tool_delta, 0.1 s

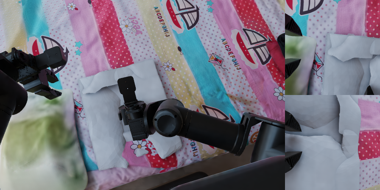R -41 894 242, -13 90 43, 96 1 28, 40. L -297 811 288, 20 98 7, 32 0 -95, 45. Camera 929, 0 95 31, 100 0 0

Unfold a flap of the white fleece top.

R500500499500500499499 L500500500500500500501
